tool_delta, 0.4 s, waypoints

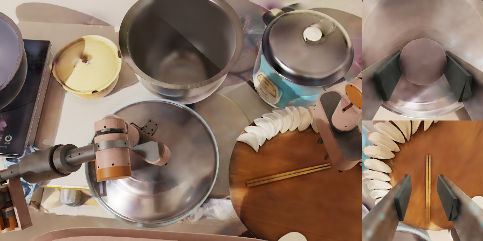R 333 808 287, 17 98 4, 22 0 -98, 32. L -78 853 305, 14 97 22, 85 0 -52, 44. Camera 1066, 0 91 40, 100 0 0

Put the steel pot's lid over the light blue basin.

R497501501500500499499 L501500498499499500534
